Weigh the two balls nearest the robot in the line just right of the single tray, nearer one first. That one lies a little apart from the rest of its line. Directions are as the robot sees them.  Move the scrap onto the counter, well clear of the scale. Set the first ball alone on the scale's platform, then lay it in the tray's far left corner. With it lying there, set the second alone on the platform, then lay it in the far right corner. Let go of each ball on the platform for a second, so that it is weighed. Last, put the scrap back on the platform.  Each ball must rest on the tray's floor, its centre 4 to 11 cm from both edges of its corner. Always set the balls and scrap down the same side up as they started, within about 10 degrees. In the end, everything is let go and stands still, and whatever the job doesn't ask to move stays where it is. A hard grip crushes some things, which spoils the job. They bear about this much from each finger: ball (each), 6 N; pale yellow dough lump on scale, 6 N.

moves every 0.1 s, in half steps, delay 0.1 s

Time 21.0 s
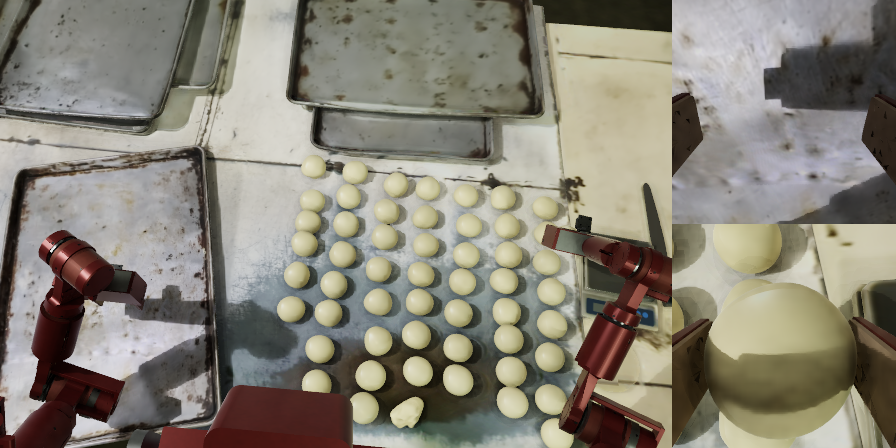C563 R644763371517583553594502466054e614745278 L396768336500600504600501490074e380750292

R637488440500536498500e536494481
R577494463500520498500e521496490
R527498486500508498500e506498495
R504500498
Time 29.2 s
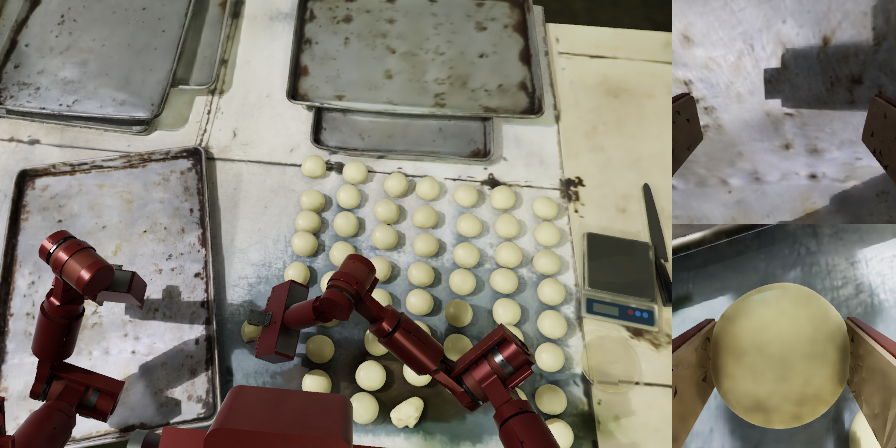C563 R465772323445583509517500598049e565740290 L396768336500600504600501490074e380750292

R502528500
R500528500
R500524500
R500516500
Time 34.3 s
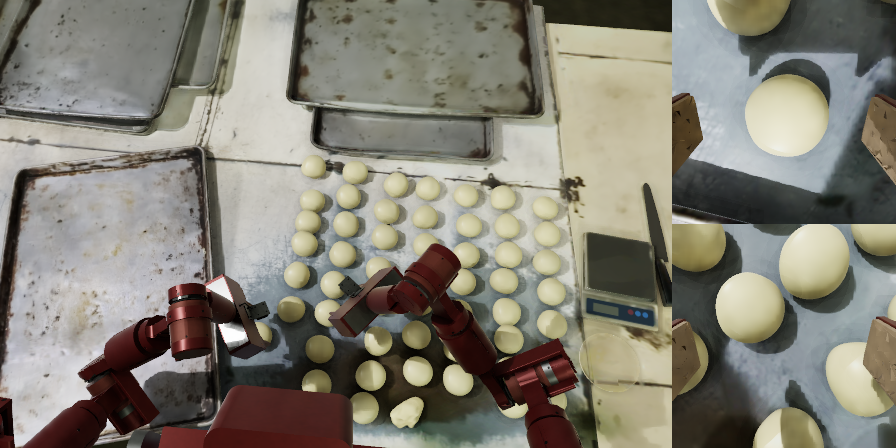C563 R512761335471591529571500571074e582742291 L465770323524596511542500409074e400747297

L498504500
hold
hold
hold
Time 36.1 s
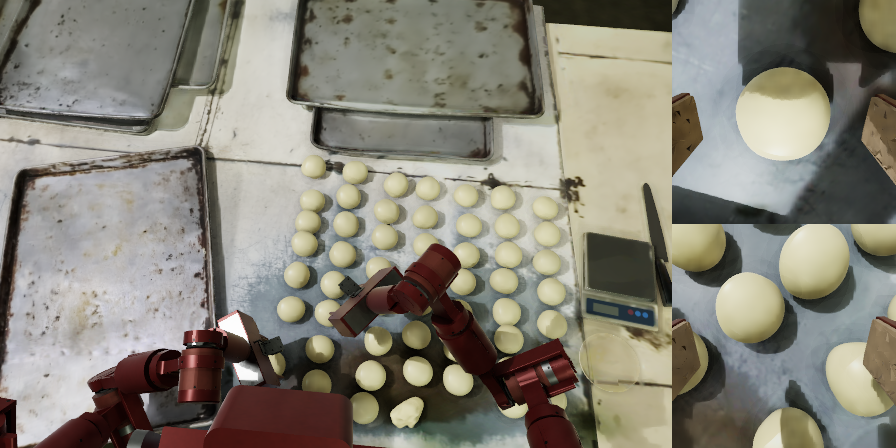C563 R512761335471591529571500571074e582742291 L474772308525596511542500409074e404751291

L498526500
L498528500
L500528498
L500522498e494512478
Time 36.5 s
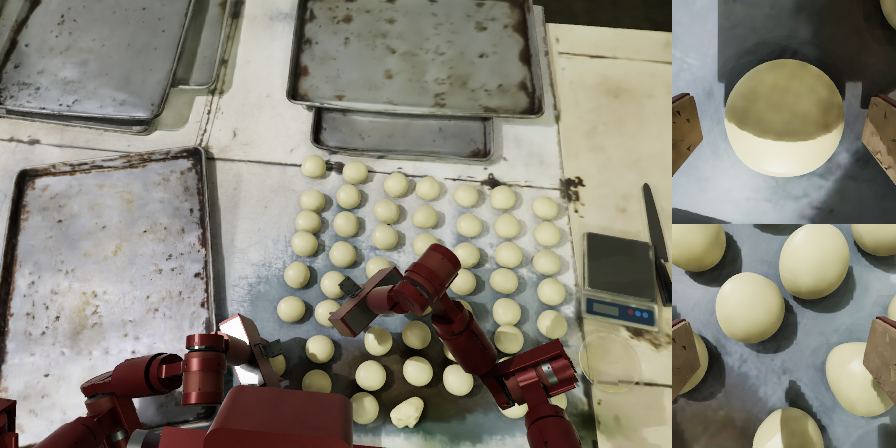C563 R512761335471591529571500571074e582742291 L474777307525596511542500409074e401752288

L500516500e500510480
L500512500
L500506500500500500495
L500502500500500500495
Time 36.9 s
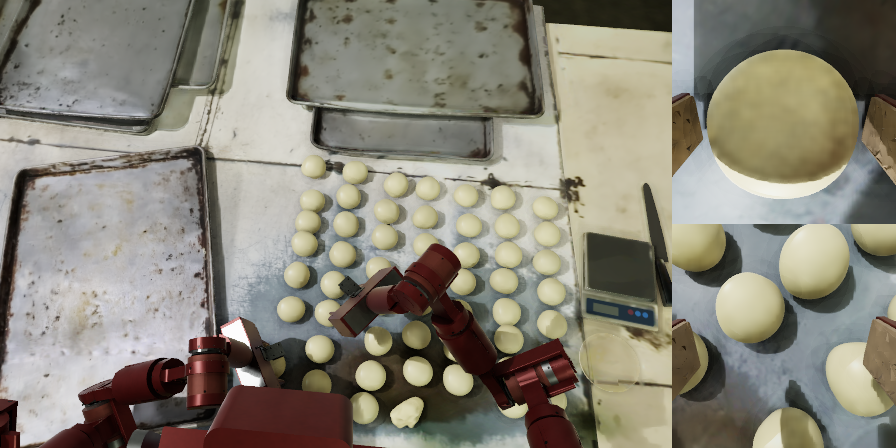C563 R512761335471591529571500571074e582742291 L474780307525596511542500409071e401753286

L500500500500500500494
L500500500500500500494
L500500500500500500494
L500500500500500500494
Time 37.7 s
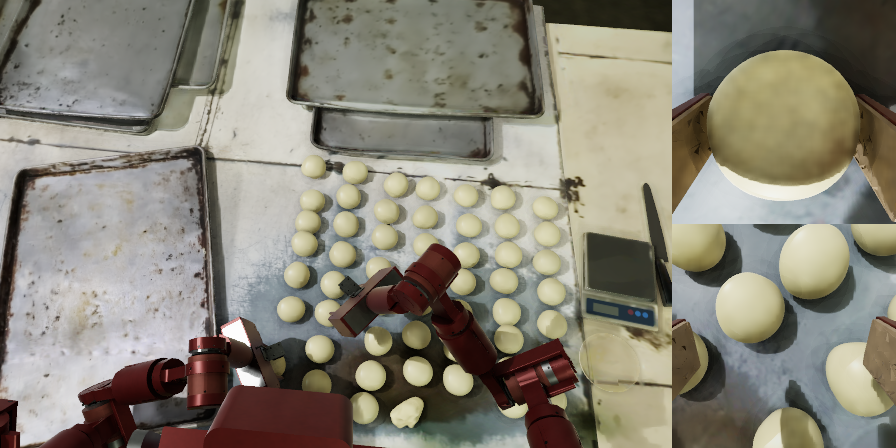C563 R512761335471591529571500571074e582742291 L474780307525596511542500409056e401753286

L500500500500500500494
L500500500500500500494
L500500500500500500495
L500500500500500500495
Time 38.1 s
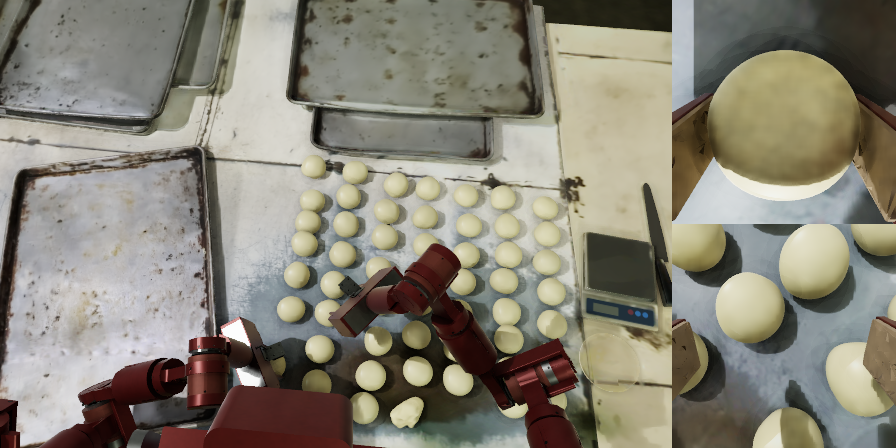C563 R512761335471591529571500571074e582742291 L474780307525596511542500409054e402753286

L500482500500500500507
L500464500
L500434500
L500410500
L502446502
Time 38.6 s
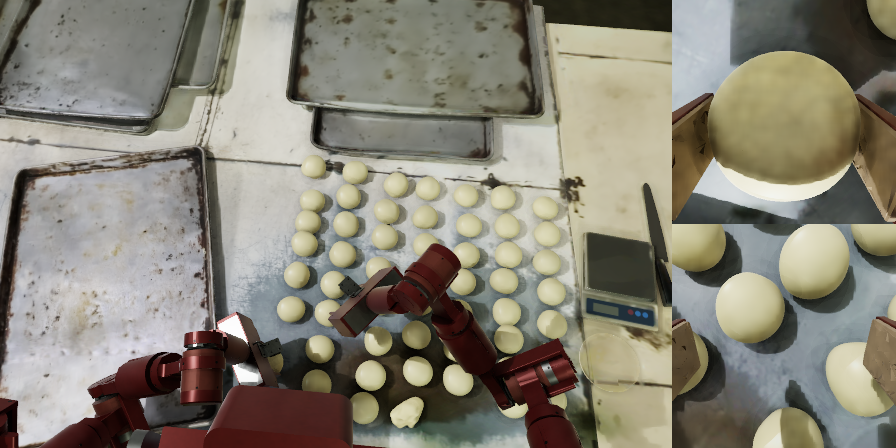C563 R512761335471591529571500571074e582742291 L473767307524596511542500409054e406751289

L504486502
hold
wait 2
L497500508500498500500e496500502
L491502533502490500500e493498507
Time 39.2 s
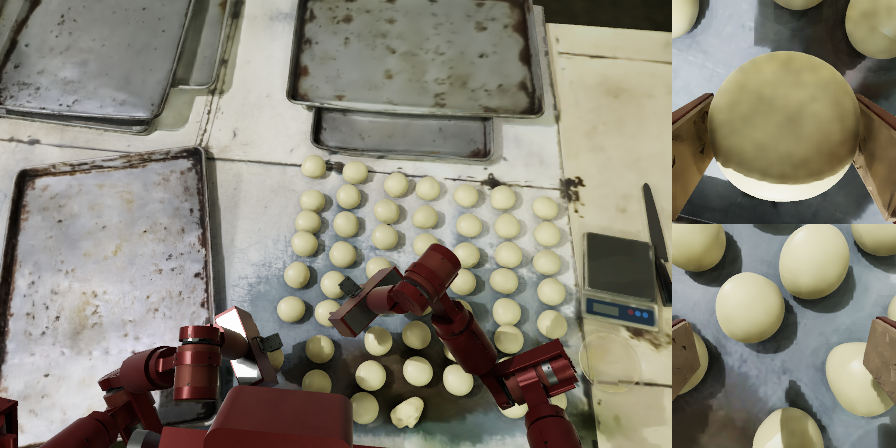C563 R512761335471591529571500571074e582742291 L473765308525596511542500409054e409749292

L484502566504482502500e487494515
L470502597506474503500e482488524
L455500624508466501500e477486530
L437496648508458501500e471482535
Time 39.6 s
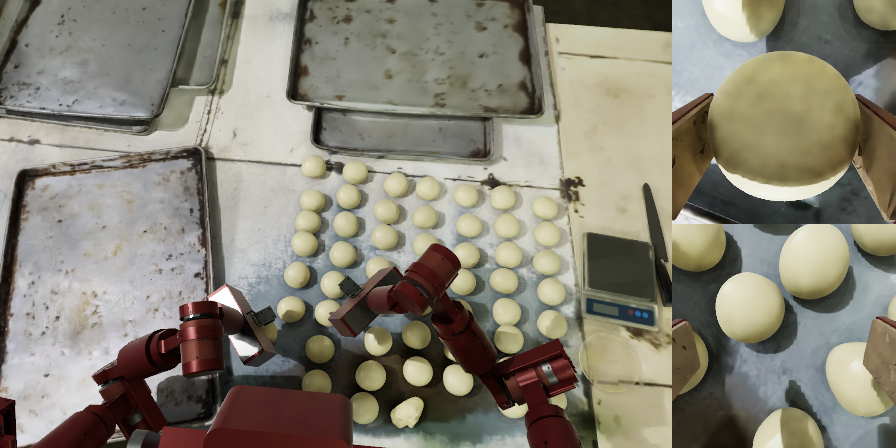C563 R512761335471591529571500571074e582742291 L467766328520596520559504419054e406747296

L414492666508452503500e469476539
L389486676510450503500e465472541
L363480679512448503500e459470542
L340476673512446501500e457466542
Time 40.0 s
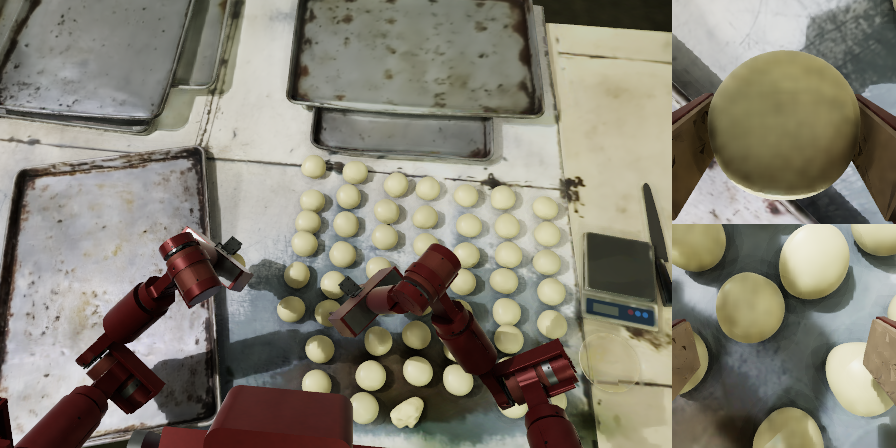C563 R512761335471591529571500571074e582742291 L443764366508594532585511448054e398741305

L317474658510444501500e457462542
L301474640508446501500e457458542
L295476616506448499500e457456540
L295480590504450498500e459454536
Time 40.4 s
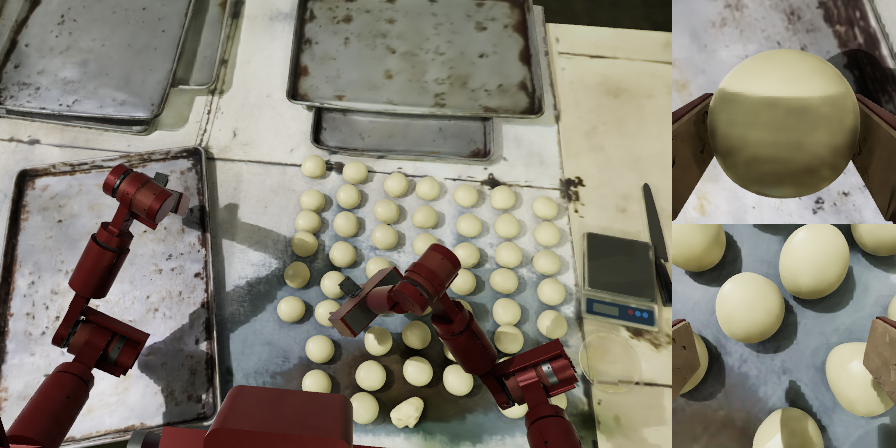C563 R512761335471591529571500571074e582742291 L400759397493592538598513487054e389733313

L303488567502456496500e461454532
L317498544499460494500e462454529
L337506524497464492500e464456525
L363514512495472492500e466458521
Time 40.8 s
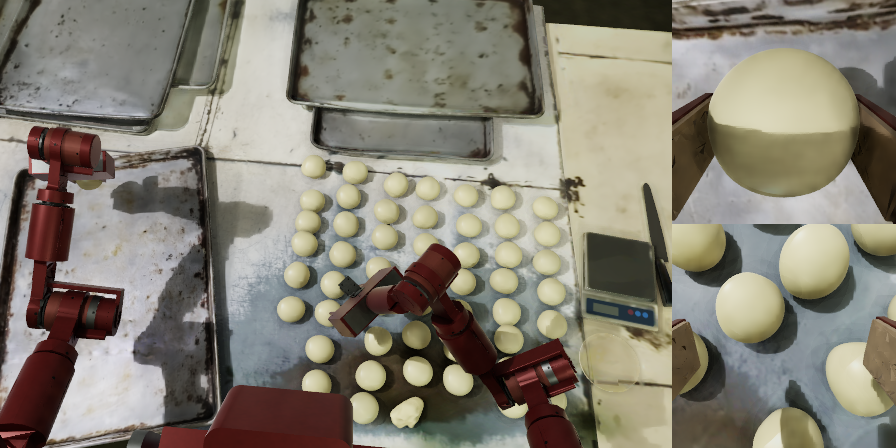C563 R512761335471591529571500571074e582742291 L360759407485593533598509518054e381724319

L386520502495478492500e469460517
L411522498495482490500e473464514
L435524496495488490500e477468512
L451520496497492492500e481474510
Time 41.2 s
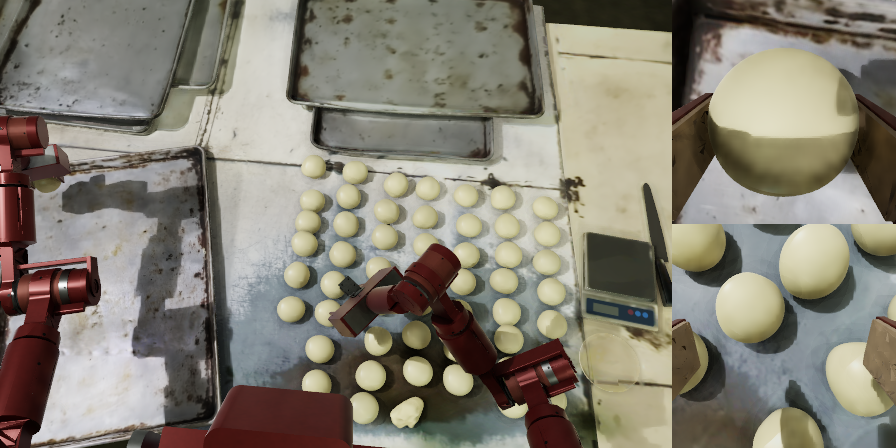C563 R512761335471591529571500571074e582742291 L340765407487595527595504531054e375716323

L468516497497494492500e485478507
L482510498497496494500e488484505
L492506499e494492503
Le500498500
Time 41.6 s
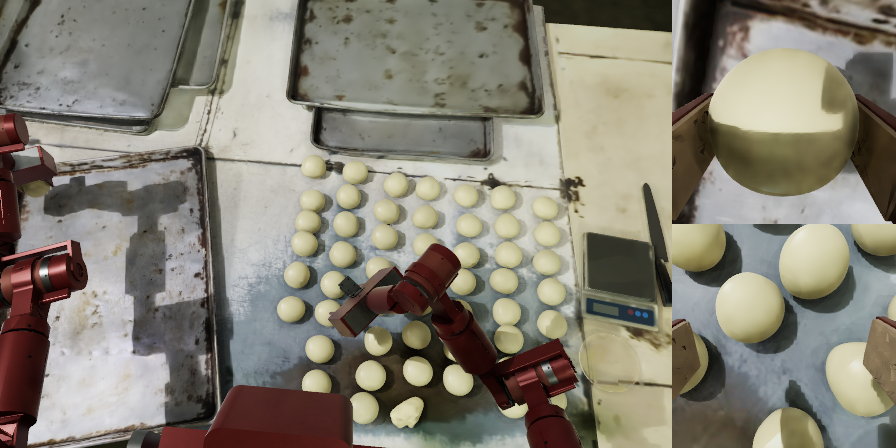C563 R512761335471591529571500571074e582742291 L335768406490596525594501534054e372713324

hold
hold
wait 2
L497510506
L495520512
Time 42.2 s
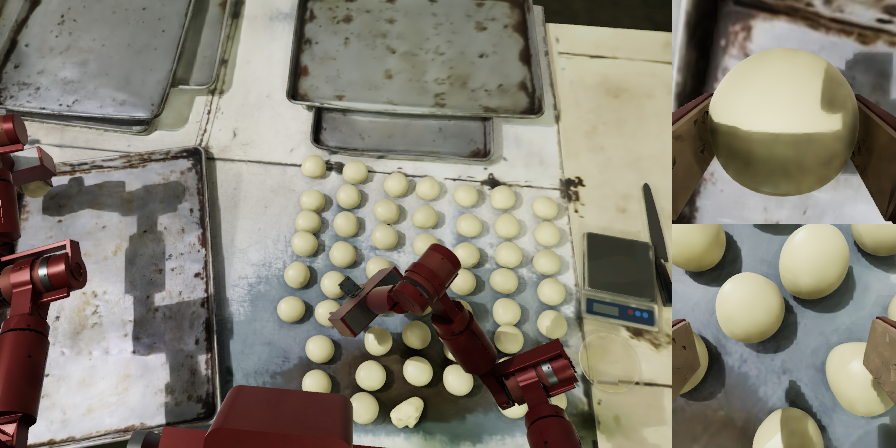C563 R512761335471591529571500571074e582742291 L335769406490596525594501534053e372712324

L495518510
L496520504
L498526502
L500528500
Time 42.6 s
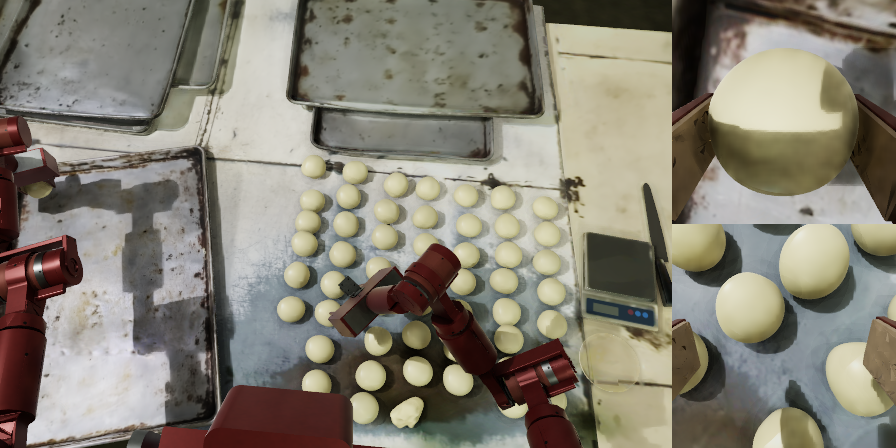C563 R512761335471591529571500571074e582742291 L334773408490596526594501534053e371711324

L500526500
L500522498
L500514498
L498512500
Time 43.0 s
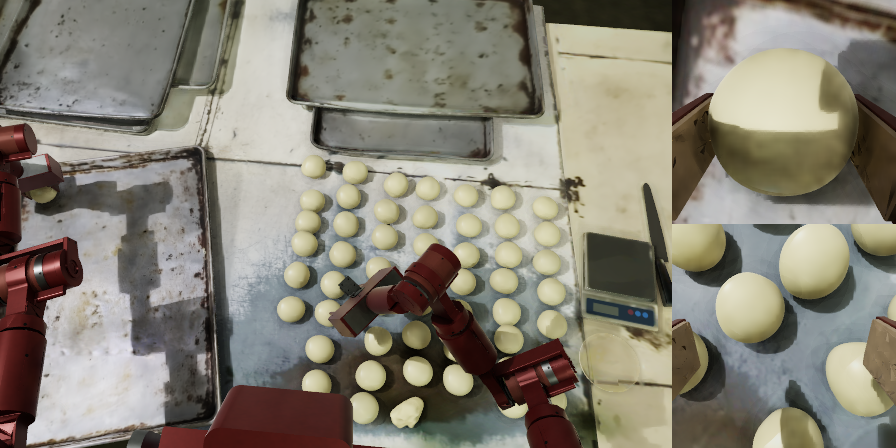C563 R512761335471591529571500571074e582742291 L334778408490596525594501534053e371711324

L500506500500500500521
L500502500500500500521
hold
hold
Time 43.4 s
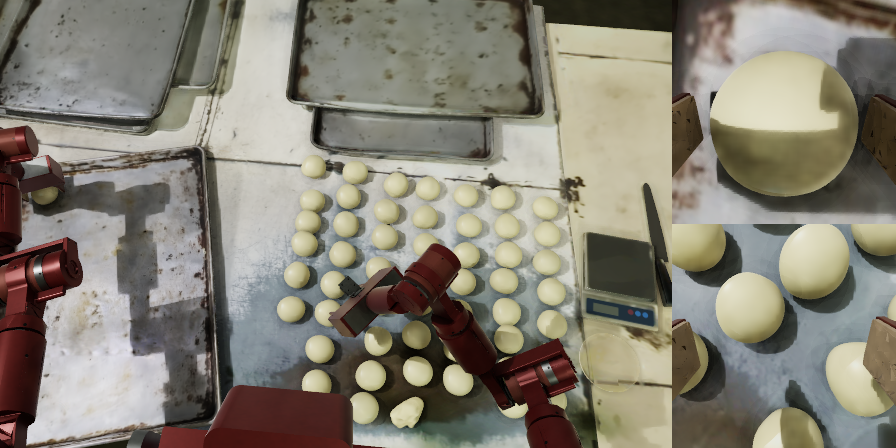C563 R512761335471591529571500571074e582742291 L334779408490596526594501534074e371711324

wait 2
L500482500
L500462500
L500448500
L500442500
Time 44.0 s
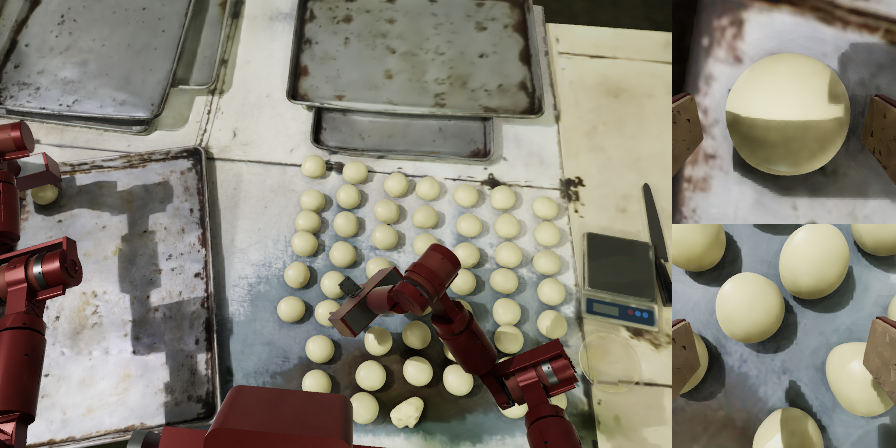C563 R512761335471591529571500571074e582742291 L333773407490596525594501534074e371711324

L503438492
L508436481
L505466490
L502496498
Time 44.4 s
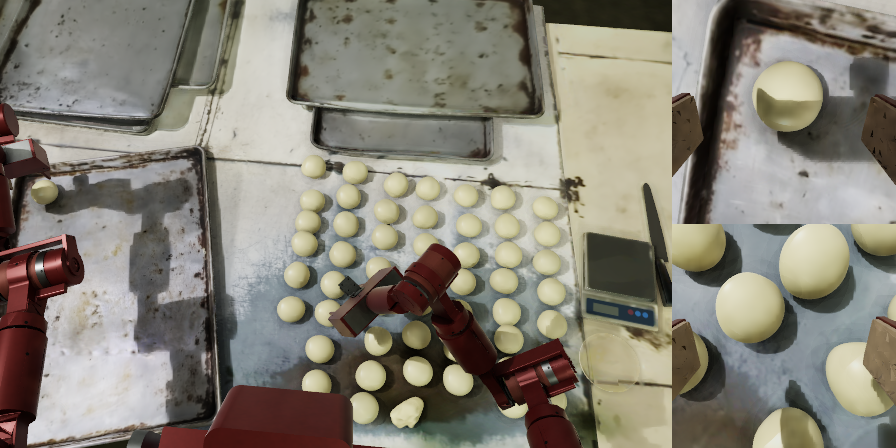C563 R512761335471591529571500571074e581742291 L334760406490596526594501535074e372710325

hold
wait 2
R480500502e488496503
R432502508500500504500e461484513
R387504512e436468522
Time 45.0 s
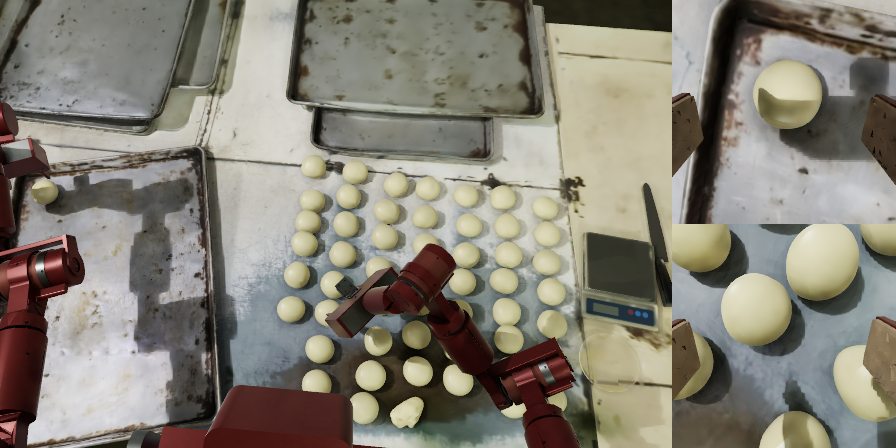C563 R506763336470591528571502571074e577740292 L334760406490596526594501535074e372710325

R370504511e420456525
R384504506e425460519
R426502502504500500500e453472508
R472500500e482490504
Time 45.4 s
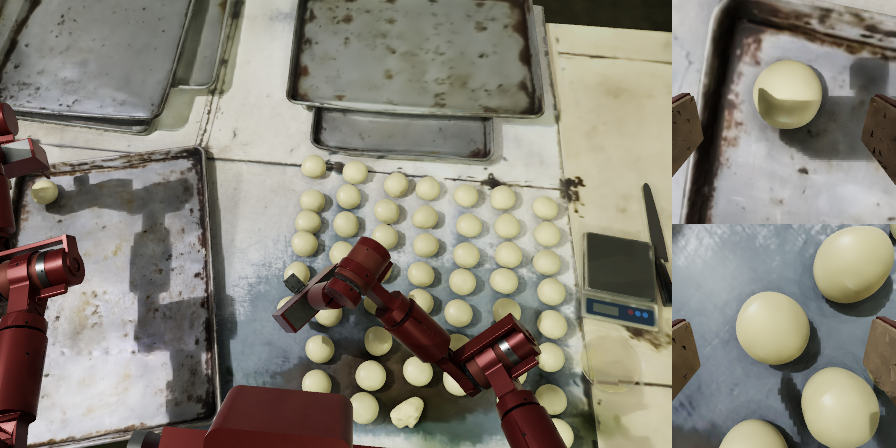C563 R483764337470591529571501571074e565734295 L334760406490596526594501534074e372710325

R496500500
hold
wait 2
R500512502e502504498
R499534506e505512492
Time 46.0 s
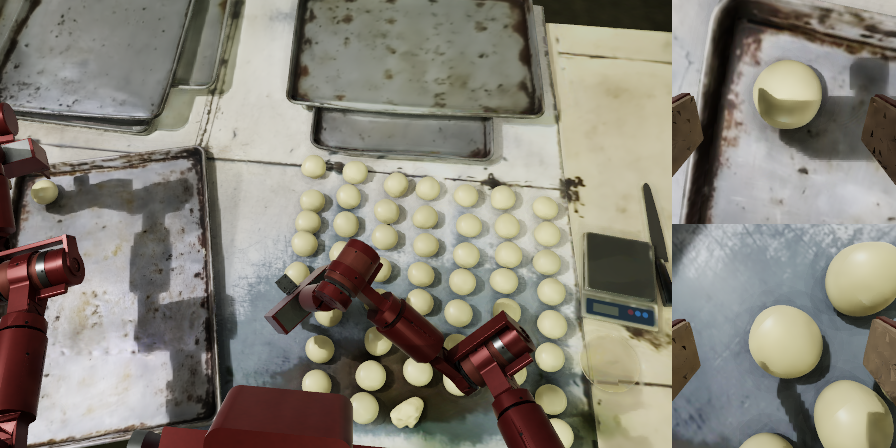C563 R482764338470591530571500571074e563733295 L334760406490596526594501534074e372710325

R499538508e505514490
R500518504e504508496
hold
hold
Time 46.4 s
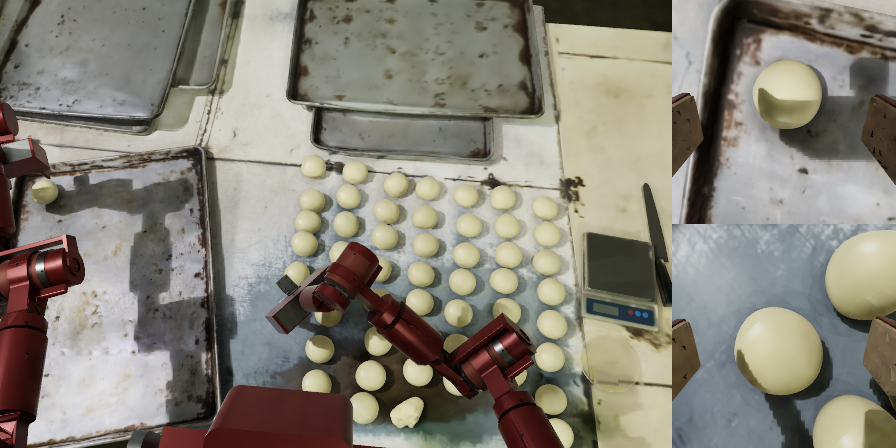C563 R482769339470591530571500570074e564735294 L334760406490596526594501534074e372710325

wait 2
R500512498500500500495
R500524498500500500495
R500528498
R500528498
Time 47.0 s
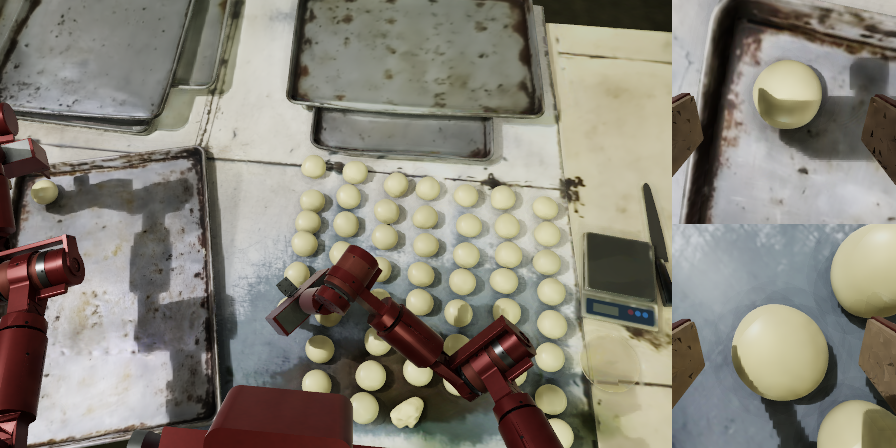C563 R482772339470590530571500570069e564736293 L334760406490596526594501534074e372710325

R500528498
R500526498e496518480
R502518498e494516482
R500512498
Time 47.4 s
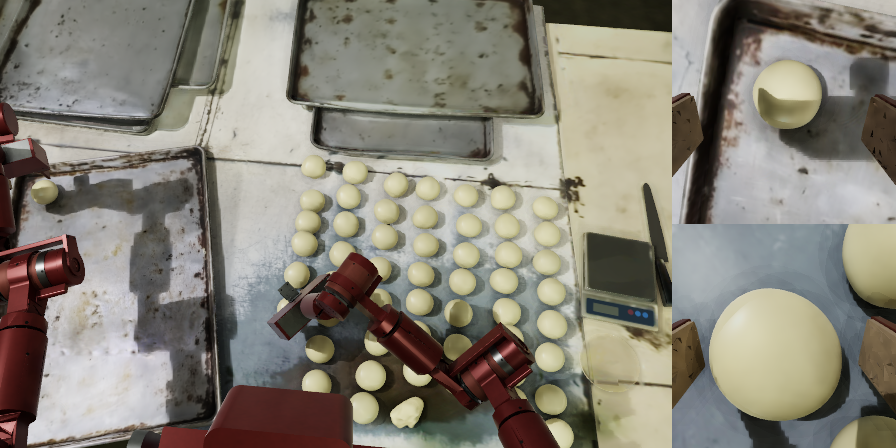C563 R482778338470591530571500570069e565739290 L334760406490596526594501534074e372710325

R500512500
R500506500500500500495
R500502498500500500495
R500500500500500500494
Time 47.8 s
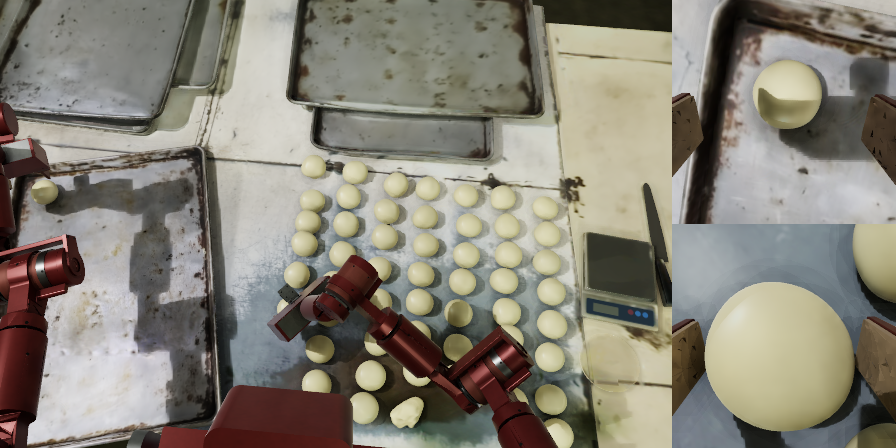C563 R482779338470591530571500570065e565740289 L334760406490596526594501534074e372710325

R500500500500500500494
R500500500500500500494
R498500500500500500494
R500500500500500500494
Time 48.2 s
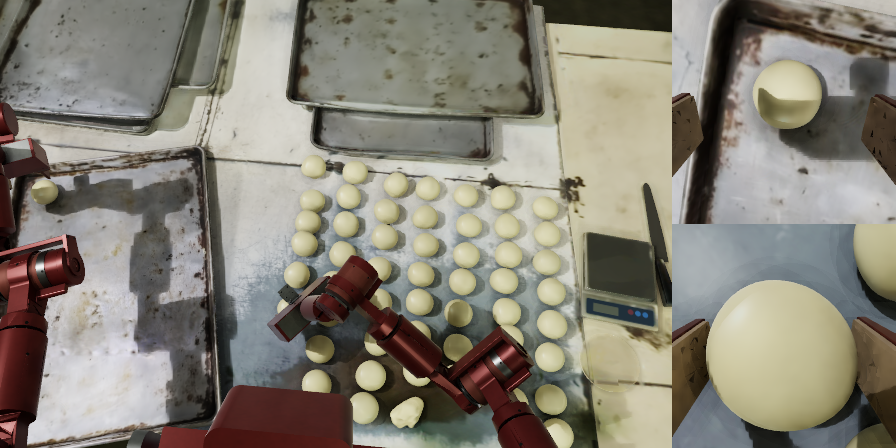C563 R482779338470591530571500570056e565740289 L334760406490596526594501534074e372710325

R500500500500500500494
R500500500500500500494
R500500500500500500494
R500500500500500500495
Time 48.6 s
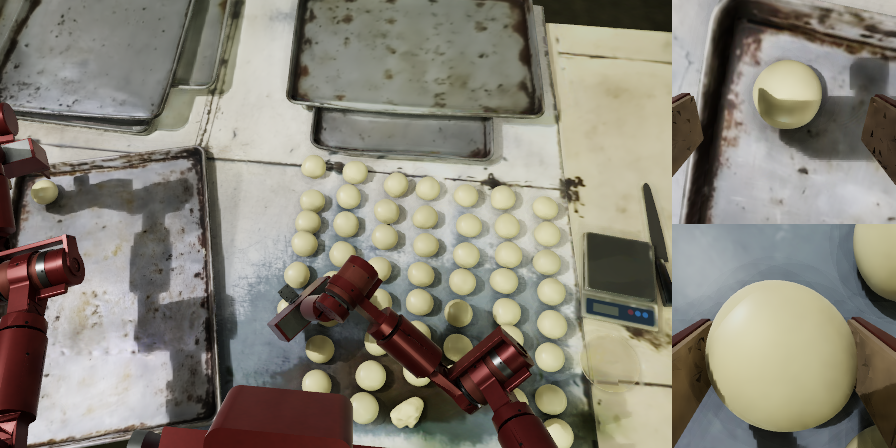C563 R482779338470591530571500570053e565740289 L334760406490596526594501534074e372710325

R500500500500500500507
R500482500
R500464500
R500434500
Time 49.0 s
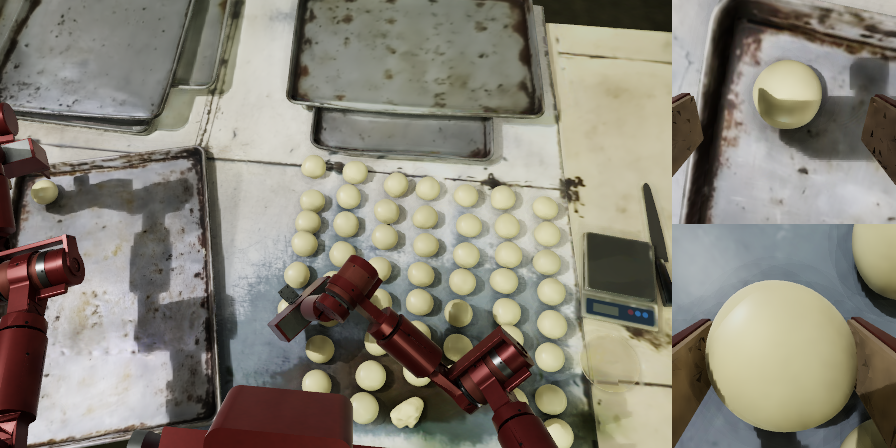C563 R482776338470591530571500570053e564738291 L334760406490596526594501534074e372710325

R500408500
R498444500
R498488500
hold
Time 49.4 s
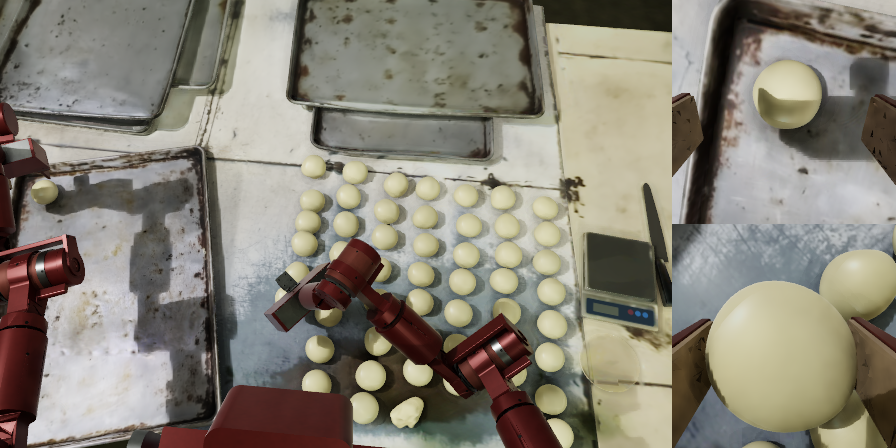C563 R482764339470590531571500570053e562734295 L334760406490596526594501534074e372710325

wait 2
R509498509500502500500e504500502
R533496533498510502500e516504503
R566496563498520504500e530508503
R602496589498528504500e546512502
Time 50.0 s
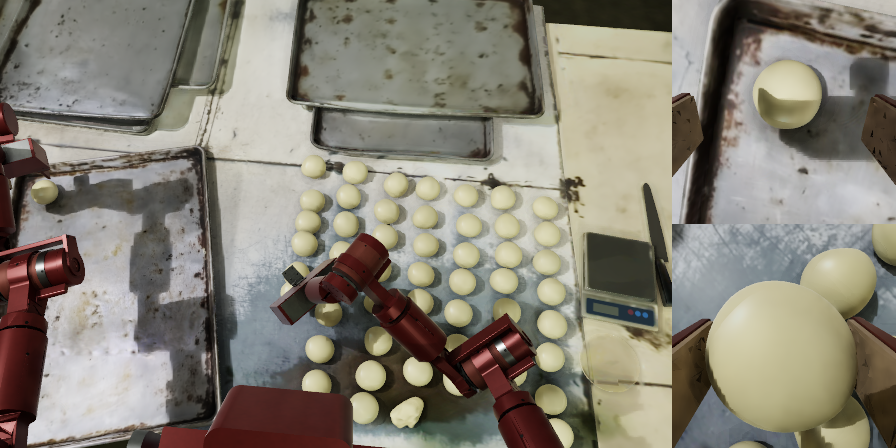C563 R489763346471590532576502565053e566734295 L334760406490596526594501534074e372710325

R642498606499536506500e558514501
R681500615499544506500e572516500
R719504611498550504500e580514497
R752506599498554502500e588512492
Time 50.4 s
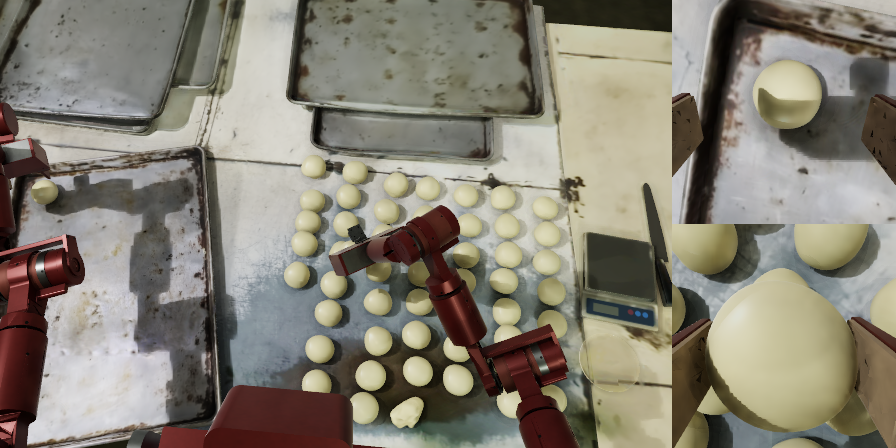C563 R527763370478589539593506537053e581737294 L334760406490596526594501534074e372710325

R780510576498556500500e593510488
R799508548498558498500e597508482
R805506518498558496500e594504478
R798502486498554496500e594500472
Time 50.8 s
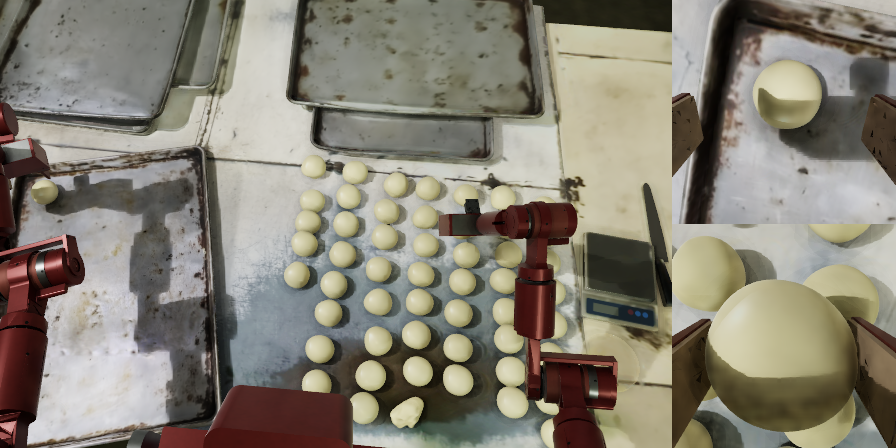C563 R591764382498590544600505494053e600739291 L334760406490596526594501534074e372710325

R779498458498550496500e590496470
R752494440498546496500e580494469
R717490431498542496500e570492470
R671488433500534496500e556492473
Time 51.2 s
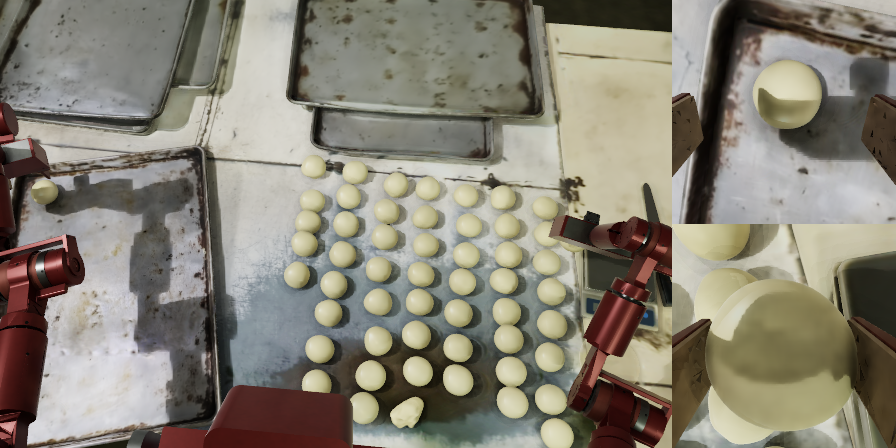C563 R646763370515591540591502460053e617738285 L334760406490596526594501534074e372710325

R624490445500522496500e540492480
R569494468500512498500e523494490
R523498490e508496497
R504498498
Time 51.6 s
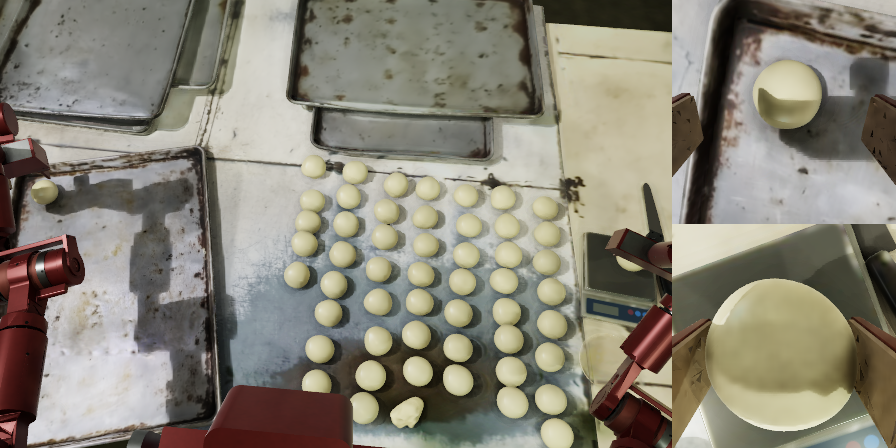C563 R663762362521590537586501450053e624737282 L334760406490596526594501534074e372710325

hold
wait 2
R500512500
R500524500
R500526500
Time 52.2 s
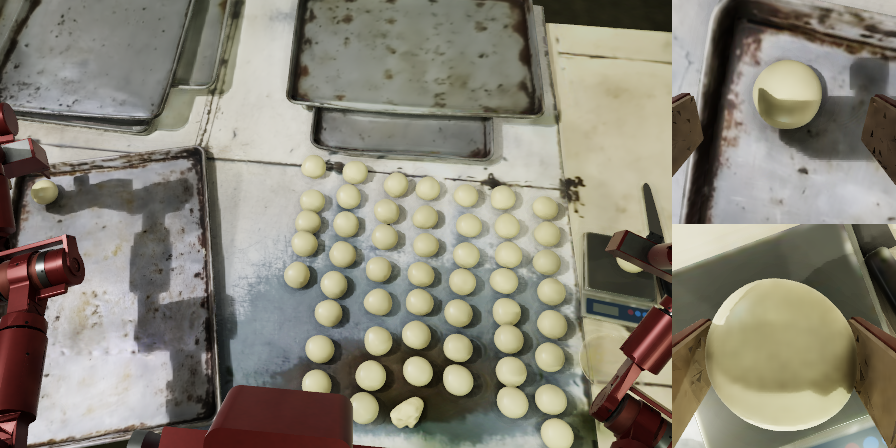C563 R664764362521590537587500450053e623738281 L334760406490596526594501534074e372710325

R500524500
R500518500
R500512500
R500510500
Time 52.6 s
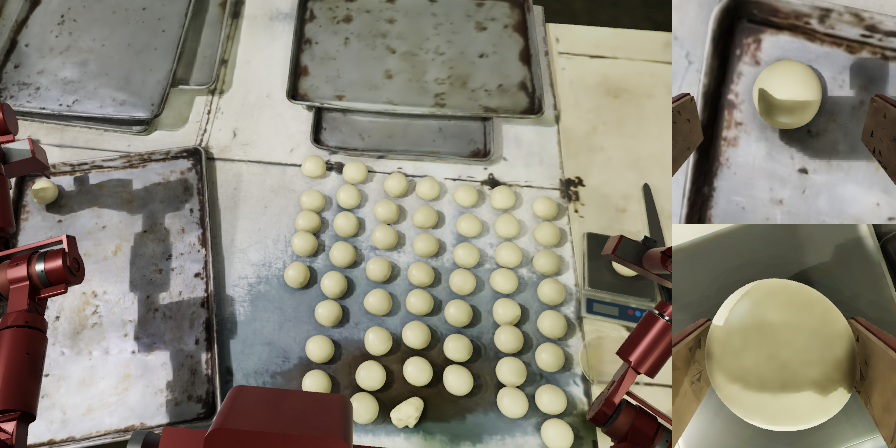C563 R664768362521590537587500450053e623739280 L334760406490596526594501534074e372710325

R500506500500500500518
R500502500500500500518
hold
hold
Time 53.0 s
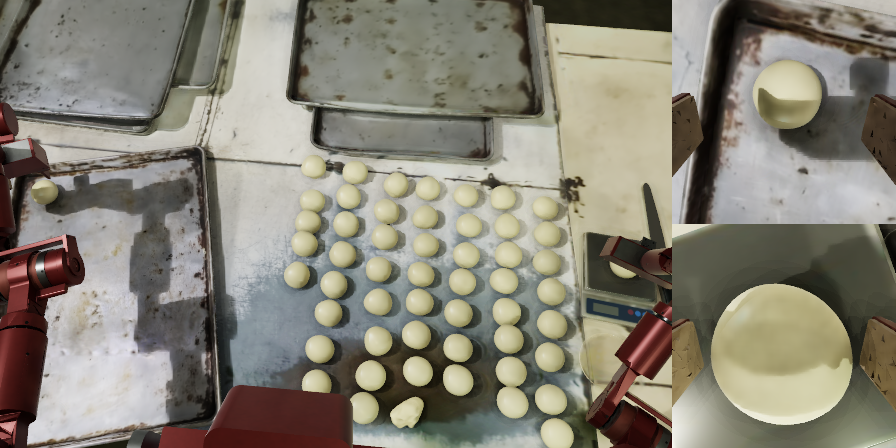C563 R664769362521590537587500450071e623740279 L334760406490596526594501534074e372710325

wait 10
R500500500500500500495
R500500500500500500495
R500500500500500500494
R500500500500500500494
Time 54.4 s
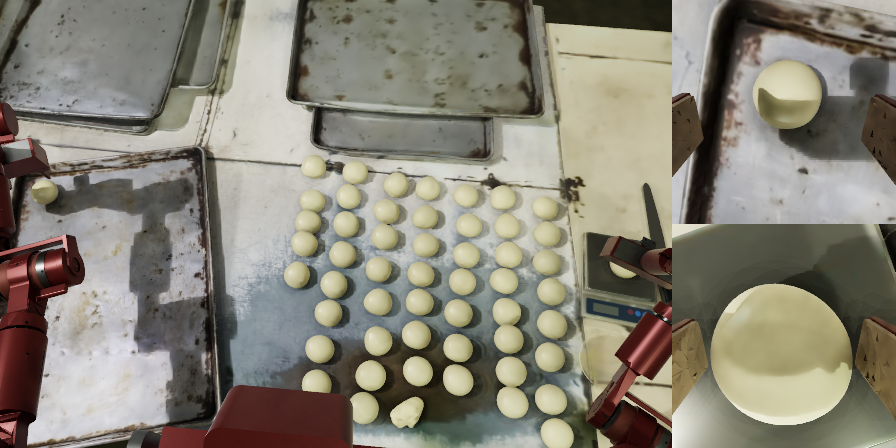C563 R664769362521590537587500450063e623740279 L334760406490596526594501534074e372710325

R500500500500500500494
R500500500500500500494
R500500500500500500494
R500500500500500500494
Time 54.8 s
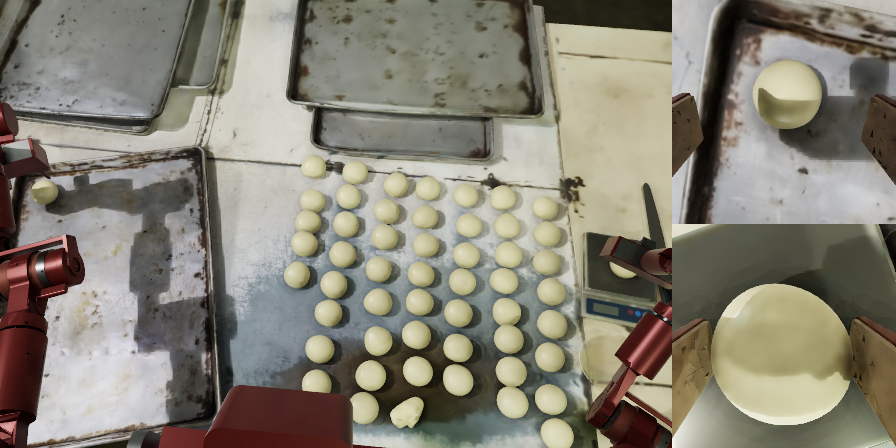C563 R664769362521590537587500450055e623740279 L334760406490596526594501534074e372710325

R500500500500500500494
R500500500500500500494
R500500500500500500494
R500500500500500500495
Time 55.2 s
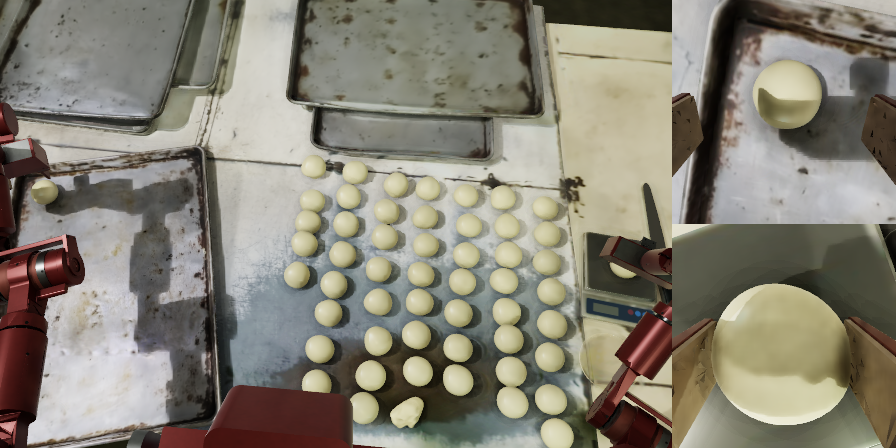C563 R664769362521590537587500450050e623740279 L334760406490596526594501534074e372710325

hold
hold
R500500500500500500507
R500482500
R500464500
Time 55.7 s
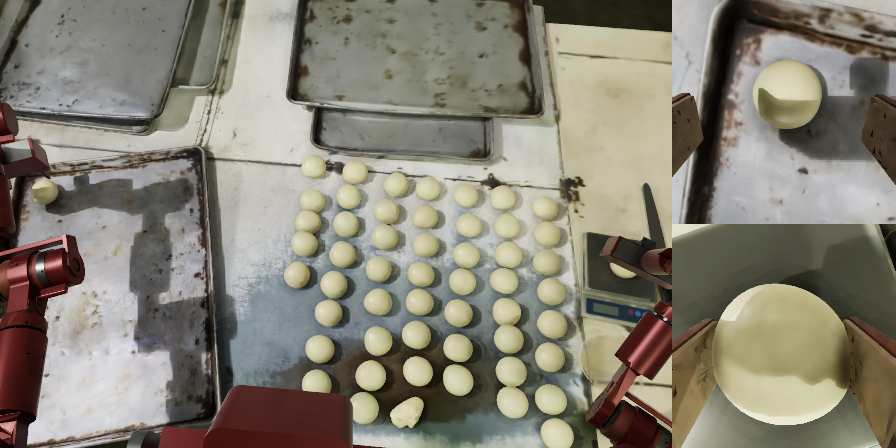C563 R663769362521591537587500450049e623739280 L334760406490596526594501534074e372710325

R500460502
R500460500
R500476500
R500494500
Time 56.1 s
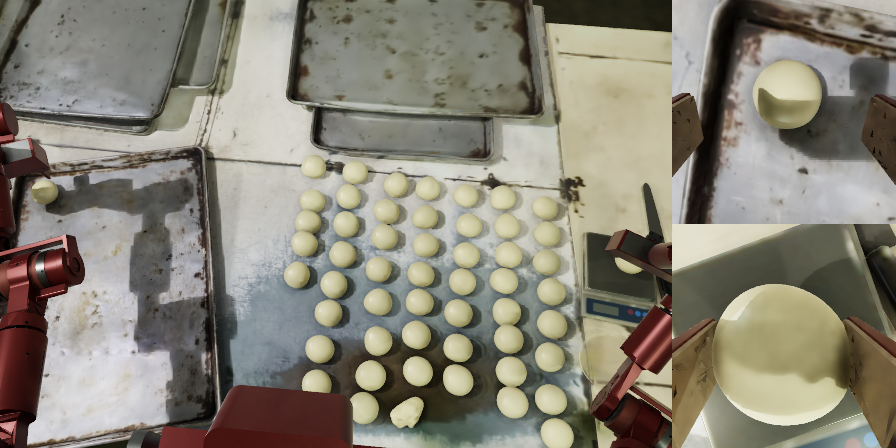C563 R663761362521590537587501450049e624737282 L334760406490596526594501534074e372710325

hold
hold
R487500509500498500500e497498506
R444506531500488502500e481500514
R388514554500474504500e464504521
